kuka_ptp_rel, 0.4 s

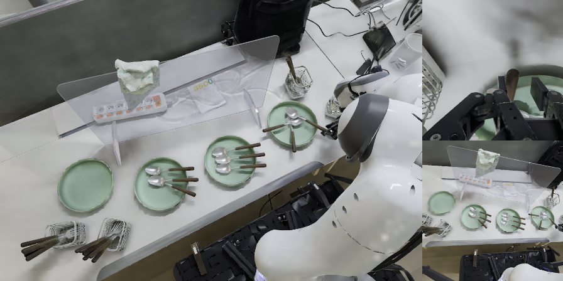R joints -53 31 -4 -123 43 148 -119, 329 -444 64, 27 15 -95, -41 91 2, 36. Camera 138 173 1039, 34 -17 -92, -45 -89 0

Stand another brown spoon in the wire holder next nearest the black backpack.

PTP_REL {A1 -0.48, A2 1.56, A3 0.71, A4 0.64, A5 0.93, A6 0.85, A7 -0.93}
GRIP(35.5)
